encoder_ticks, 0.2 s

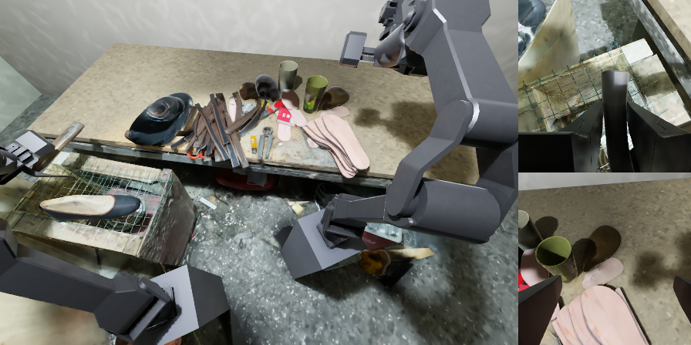R joints -35 71 74 -44 1 1, 288 -438 280, 61 -46 -65, -60 -80 0, 85. L joints 30 113 86 -25 -1 -4, 446 493 113, 53 33 -78, 56 -83 4, 15. Camera -54 6 555, 48 -19 -86, -37 -93 0
1647,2851,2892,1545,2059,2060,85,2391,3333,3031,1766,2036,1999,15

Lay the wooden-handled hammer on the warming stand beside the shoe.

1647,2851,2892,1545,2059,2060,86,2433,3440,3157,1743,1995,1935,0
